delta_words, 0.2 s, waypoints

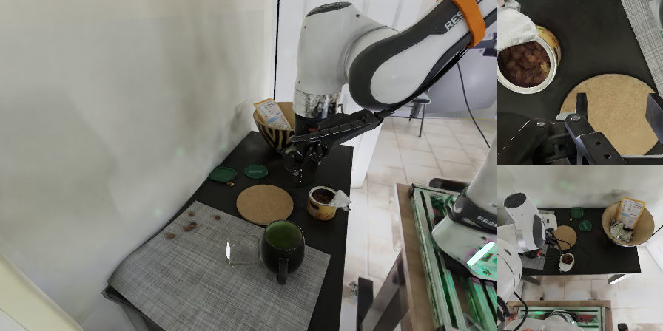R 132 349 479, 1 100 7, -84 5 -54, 50. Camera 540, -1 56 83, 100 2 0

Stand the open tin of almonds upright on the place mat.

R right 27 down 48 away 41 tipnear 2 cw 20 tipleft 1 close 17
